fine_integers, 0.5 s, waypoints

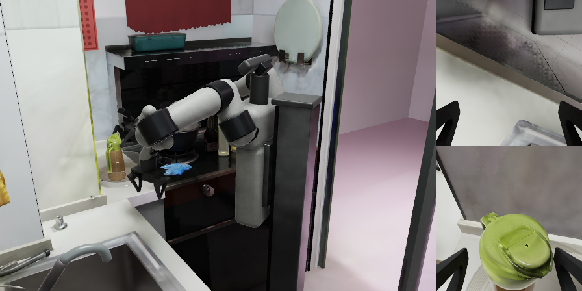R 640 8 178, 25 88 -41, 96 -27 -1, 79. L 356 173 96, 4 -1 -100, -100 3 -4, 89. Base. Camera -451 1158 725, 45 -83 -34, -88 -48 0
64036,754,17843,-17597,-13215,-11256,7902,35595,17318,9579,-21760,22397,-545,8928,0,0,0

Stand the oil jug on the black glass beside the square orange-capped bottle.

64500,2050,17191,-17564,-13155,-11289,3777,35561,17293,9590,-21744,22349,-584,8928,-2,0,0
